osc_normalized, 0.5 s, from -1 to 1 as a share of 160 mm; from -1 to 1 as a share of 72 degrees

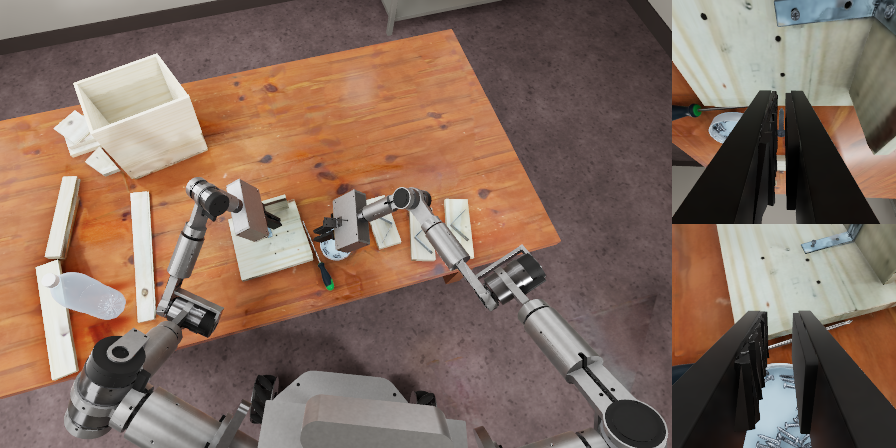R 460 123 90, -10 67 -74, 99 15 0, 14. L 481 255 96, 14 -44 -89, 93 36 -3, 5. Camera 52 52 1172, 38 3 -92, 10 -100 1

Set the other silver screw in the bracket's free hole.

[0.000, 0.000, 0.000, 0.000, 0.000, 0.000, 0.63, 0.087, 0.297, -0.161, 0.073, 0.014, 0.082, 0.96]
